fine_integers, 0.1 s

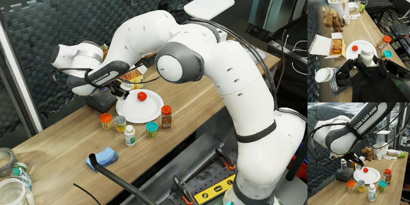R 616 98 145, -14 -67 -73, -99 17 3, 46. Camera -209 529 995, 58 -41 -71, -58 -82 0
61603,9778,14525,16142,-18865,5988,4576

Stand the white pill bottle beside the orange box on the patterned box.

63011,12225,15164,17170,-16349,7890,547
